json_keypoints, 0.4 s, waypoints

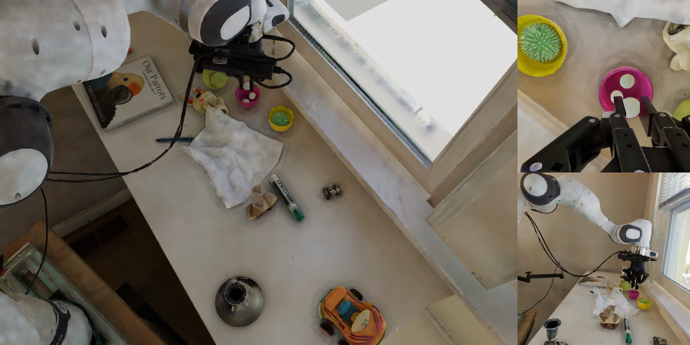R 668 23 64, 0 0 -100, -47 88 0, 20. Camera 234 -392 812, 33 30 -90, 65 -76 -1
{"arm": {"points": [668.0, 23.2, 184.4, 677.6, 5.3, 64.5, 658.6, 40.6, 64.4]}}

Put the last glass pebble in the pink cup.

{"arm": {"points": [666.4, 23.4, 183.2, 672.0, 13.4, 63.2, 661.1, 33.5, 63.2]}}
